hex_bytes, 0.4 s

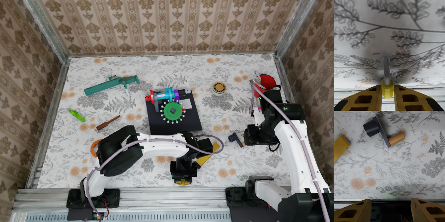R 302 799 328, -1 100 9, 100 1 2, 39. L 40 949 219, -2 93 -37, 100 0 -6, 10. Camera 965, -2 87 50, 100 2 0

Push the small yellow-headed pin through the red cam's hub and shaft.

80080080080080080094C7F07A85BA8227C4857FFF
